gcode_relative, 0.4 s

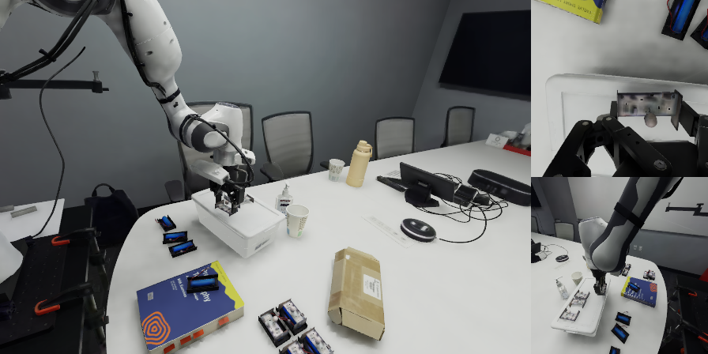R 580 88 166, -2 -2 -100, -39 92 -1, 71. Camera 293 -611 664, 47 76 -45, 87 -49 8

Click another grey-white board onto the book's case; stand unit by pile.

G91 G1 X-31.2 Y-43.5 Z0.7 A0.3 B-0.3 C11.0 S30.3
